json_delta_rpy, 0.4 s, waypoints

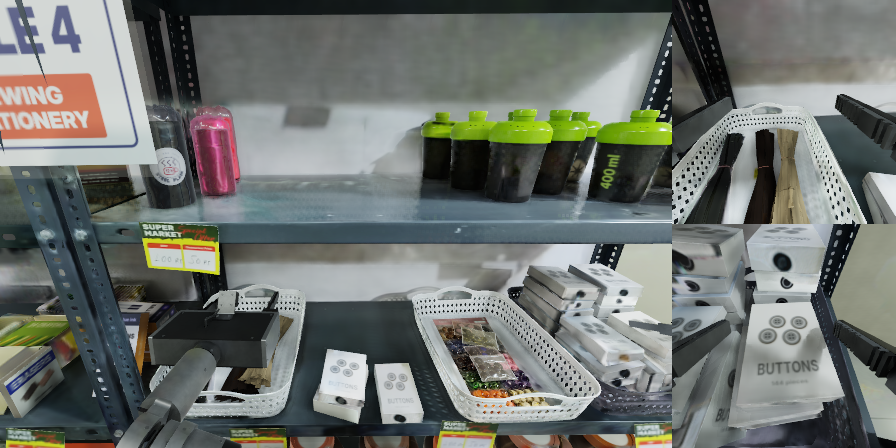R 613 -645 131, 87 5 -49, 6 -100 0, 91. L 611 169 198, 99 -4 -14, -4 -100 0, 92. Base. Camera 129 0 516, 94 0 -33, 0 -100 -1

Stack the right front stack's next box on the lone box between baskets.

{"right": {"position": {"x": 3.9, "y": -2.5, "z": -2.0}, "rotation": {"roll": -0.1, "pitch": -0.1, "yaw": -0.1}, "grip": 1.00}, "left": {"position": {"x": 0.0, "y": -0.1, "z": 0.0}}}
